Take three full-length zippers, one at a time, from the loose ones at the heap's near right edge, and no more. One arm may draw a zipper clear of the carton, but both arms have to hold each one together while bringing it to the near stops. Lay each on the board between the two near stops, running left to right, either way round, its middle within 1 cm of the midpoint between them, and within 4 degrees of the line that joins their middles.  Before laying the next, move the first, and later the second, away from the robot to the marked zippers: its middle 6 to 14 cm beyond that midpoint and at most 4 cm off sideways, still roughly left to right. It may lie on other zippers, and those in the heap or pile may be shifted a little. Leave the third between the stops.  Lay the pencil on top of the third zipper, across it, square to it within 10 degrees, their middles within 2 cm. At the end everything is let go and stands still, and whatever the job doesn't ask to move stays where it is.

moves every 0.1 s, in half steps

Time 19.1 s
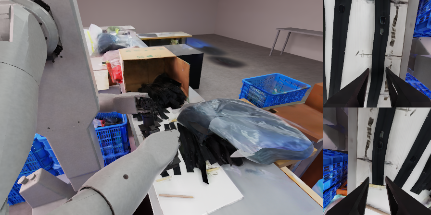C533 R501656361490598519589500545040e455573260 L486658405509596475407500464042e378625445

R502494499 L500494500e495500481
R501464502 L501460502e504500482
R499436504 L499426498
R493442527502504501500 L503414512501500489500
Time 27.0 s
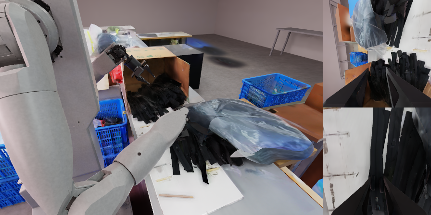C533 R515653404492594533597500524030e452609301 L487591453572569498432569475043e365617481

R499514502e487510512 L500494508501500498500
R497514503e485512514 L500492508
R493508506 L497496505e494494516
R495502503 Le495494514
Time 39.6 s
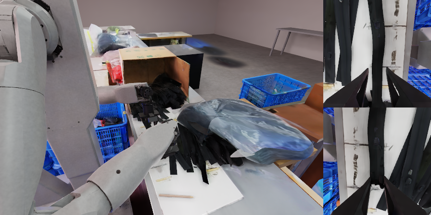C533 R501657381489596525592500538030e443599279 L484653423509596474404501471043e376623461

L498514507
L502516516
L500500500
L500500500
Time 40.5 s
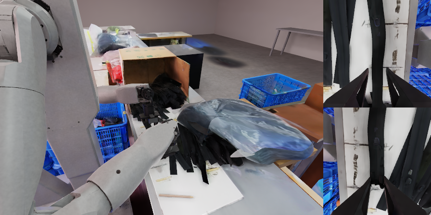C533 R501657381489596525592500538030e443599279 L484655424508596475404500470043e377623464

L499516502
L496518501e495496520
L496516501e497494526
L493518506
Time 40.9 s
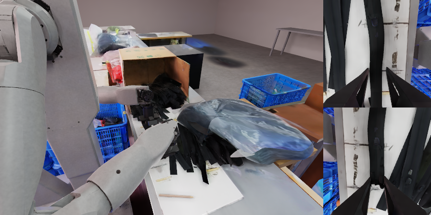C533 R501657381489596525592500538030e443599279 L484658423507596474404499471043e377622466

L501512510
L502510506
L499512502
L499514502e498496515
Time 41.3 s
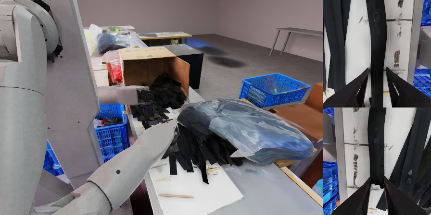C533 R501657381489596525592500538030e443599279 L484658424508596474404500471043e377622467

L500500500
L500500500500500500500
hold
hold
hold
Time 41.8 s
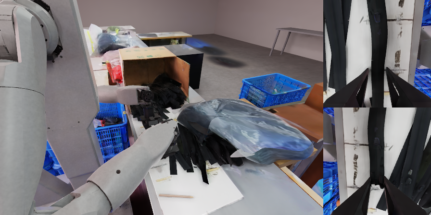C533 R501657381489596525592500538030e443599279 L484658424508596474404500471043e378622468

L498502501500500500460
L500502500500500500460
L498502499500500500470
L498502499500500500471
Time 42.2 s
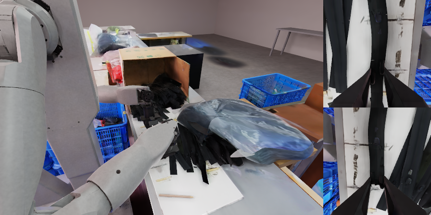C533 R501657381489596525592500538030e443599279 L485658425509596474404501471030e378622468

L498502499501500502471
R505474486 L503472487
R509446471 L508444475
R511444447499502498490 L514434453
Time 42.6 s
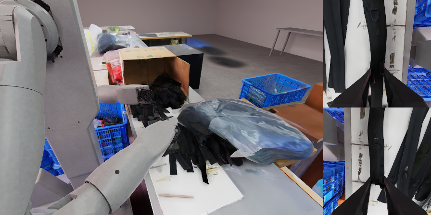C533 R500652379488596526592501539030e444597277 L483656422505597474404497471030e379622469

R511460433 L522436444
R500480440 L516456450
R494500438 L506486447
R494508438 L503506441
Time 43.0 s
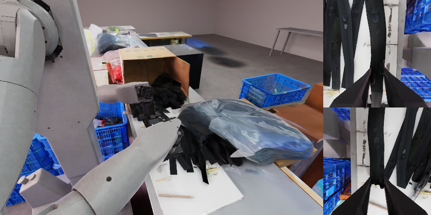C533 R503645367490596527593499538030e442589268 L486647411507596474404500471030e385622465

R490516439498502501490 L498514440500502500490
R492514456 L500506461
R495524481 L502514485e491506467
R500528494 L505524495e484506465
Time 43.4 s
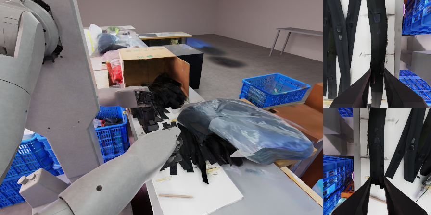C533 R501648360490596526593500537030e438585263 L486650404507596474404500471030e386623459

R500532494 L498534494
R502528491 L495528491
R500522494 L501518496
R500520494 L502514499
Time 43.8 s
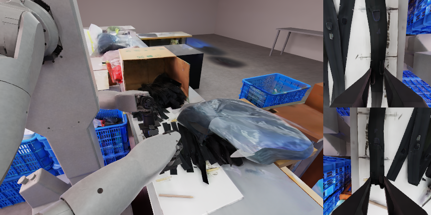C533 R502652360490596526593500537030e437586264 L485655403507596474404499471030e383624456

R502520493 L501514498e489502476
R502520493 L501514498e488502472
R502520493 L500516494
R503516495 L499510496
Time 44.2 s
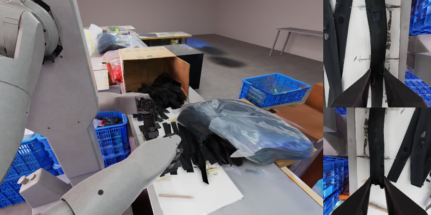C533 R502655359490596526593500537030e436587264 L485658402507596474404499471030e382624452

R499510498
R499504498
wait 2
R501504498
hold
R502500499500500500514 L502500499500500500514
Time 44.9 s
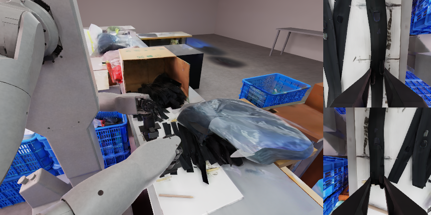C533 R502656359490596526593500537030e436587264 L485658402507596474404499471030e381624452

R500500500498500501514 L502498499500500500514
R500498500498500501513 L500496500500500500513
R500496500 L500494500
R501462502 L501460502
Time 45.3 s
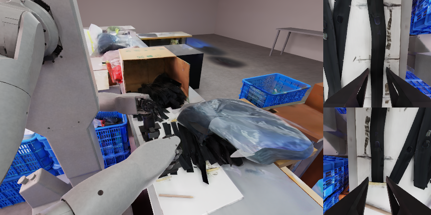C533 R501656359490596525593500537042e436587264 L485658402507596474404499471043e381624452

R499432504 L501422504e519500501
R495440526501502498500 L511412524503498489500e506500507
R487470545502504499500 L515424541504496478500
R475490561 L506436544506498478500
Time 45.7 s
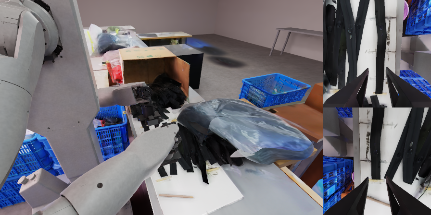C533 R500647364490596526593500537042e438587264 L487642407515596476405507470043e382624453

R483492544 L494470533506500490500
R489494542504504499500 L497472536505498488500e480500503
R491498550504506499500 L501460543506496484500e473500501
R480500565504504501500 L500446548507496480500
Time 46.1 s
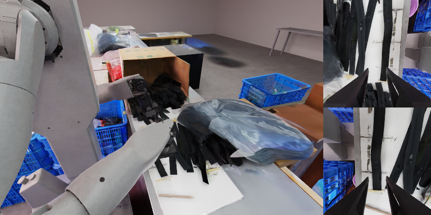C533 R497647371490596527594500535042e438591269 L487636415524595481406517469043e379624456

R484498548 L498466525505500486500
R491494544502504499500 L499468533505500486500
R488500549500506500500 L502458545506498484500
R483500560 L499452550507496481500e475498513
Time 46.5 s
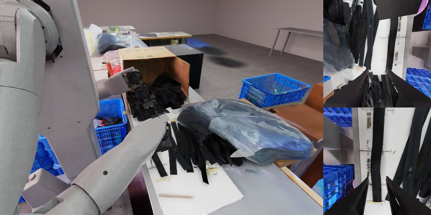C533 R492649382490595529594500534042e439597275 L488626423537592485410531469043e375623460

R483498546505502503500 L499468535505498486500e480498501
R492498533e488528532 L496476524504500491500
R495498528500504500500e486528533 L496478516502500491500
R488500534 L500474523504498491500
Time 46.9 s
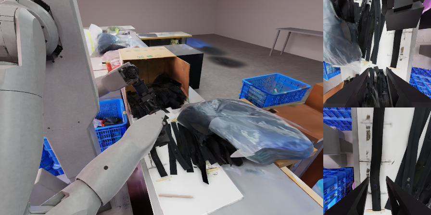C533 R490649389490595530594499533042e437603282 L488620429544589488413539469043e373623462

R485500531503504503500 L498480523502498493500
R493500520 L498484517502500493500
R500500515 L499488513
R501500512e489516520 L497490511501500498500
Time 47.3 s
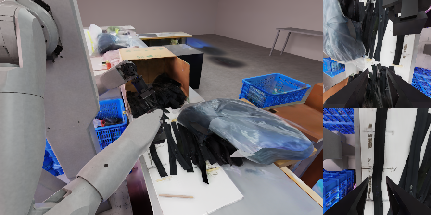C533 R488649393489594531595500532042e436605284 L488617432548587489415543469043e372623463

R499500513e487516520 L499490513501500496500
R492500517 L499488513503500495500
R493502512501502502500 L499492511503498497500
R497502505 L498496507
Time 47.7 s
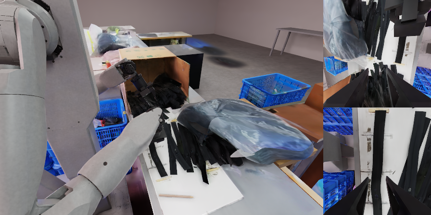C533 R488649396490594532595499532042e435607288 L488615434550586491416546470043e371622465

hold
hold
hold
hold
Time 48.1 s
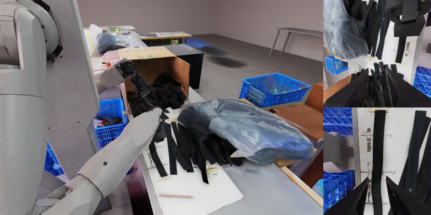C533 R488649396490594532595500531042e435608288 L488615434551586491417546470043e371622465

R500506500500504500500
R498512501
R498514501501506502500
R499516498501506502500e473514514
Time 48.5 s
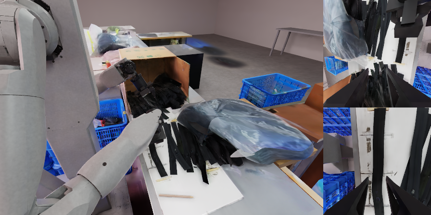C533 R488651396490594532596500529042e433608289 L488615434551586491417546470043e371622465

R500516500501506502500e467516517
R497518503502506501500
R493516504
R494516502500504500500
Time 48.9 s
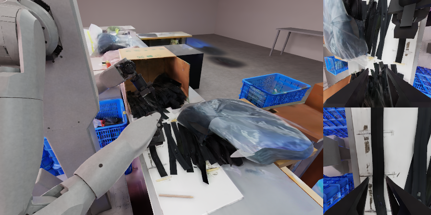C533 R487655396491594533597501524042e428611292 L488615434551586491417546470043e371622465

R502514499
R502514499502504499500e466514521
R500512500e464516522
R491514505
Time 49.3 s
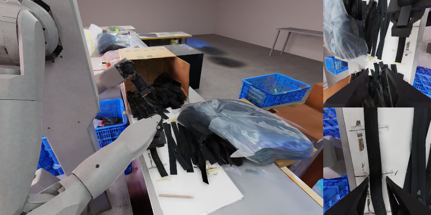C533 R489657396493594533598500521042e424613294 L488615434551586491417546470043e371622465

R487512506
R499510498
R502510499e483508515
R500500500
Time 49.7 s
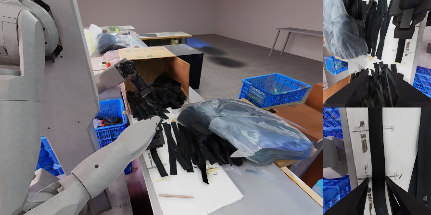C533 R487658396492594533598501522042e422613296 L488615434551586491417546470043e371622465

R500500500
hold
hold
hold
R502500499500500500460
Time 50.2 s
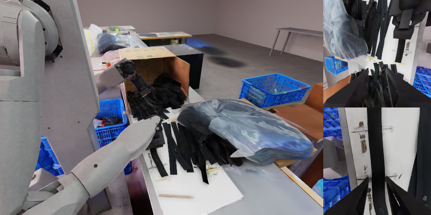C533 R487658396492594534598501521037e421614297 L488615434551586491417546470043e371622465

R502500499500500500460
R502500499500500500469
R502500499500500500470
R500500500500500500470
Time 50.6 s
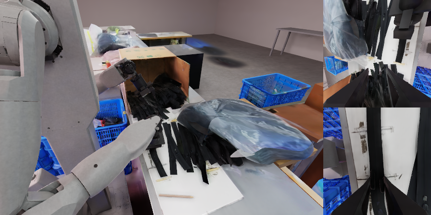C533 R487658397492594534598501521031e421614296 L488615434551586491417546470043e371622465

R500470500 L500488508501500496500
R500440500 L499474519502502491500
R500438500 L499474521502502491500
R525426508 L500468529505500488500
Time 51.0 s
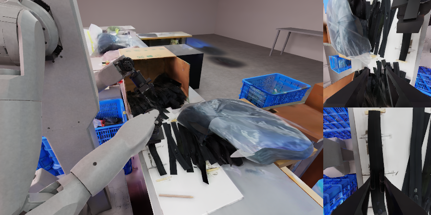C533 R486650396490594533597502523031e425613295 L488610438555583492419550470043e370622467

R538418511 L499456535506500484500
R565438518 L497454534506502484500
R578470522 L498460532505502488500
R578496520 L497466526504502491500e495490535
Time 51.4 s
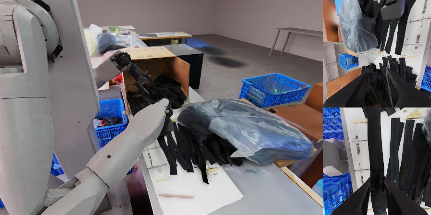C533 R499641399493594533598500521031e437613298 L487602444562578495424559472043e367621471

R570508523501502502490e557500528 L499466527505502488500e492488539
R567512526e555498527 L501462533507500486500
R564516522 L500466531505500488500
R541508514 L499478513502502493500
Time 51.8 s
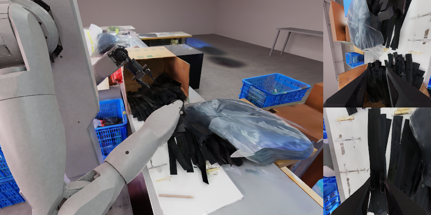C533 R511644402492594532598501520031e445613304 L487596450568573498429565473043e366619477

R515516510 L498486509501502496500
R502526506 L499486511503502495500e496492524
R497536503e493500496 L499484513502500493500e497490528
R495530503e495500495 L501484512
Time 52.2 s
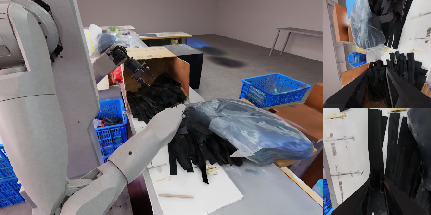C533 R513649403492594533598501520031e445613305 L487593452570571498431568475043e365618480

R496522501 L501488510501500496500
R502516499 L502488508
R501514502 L502490506501502498500
R497514503 L501492504501502498500
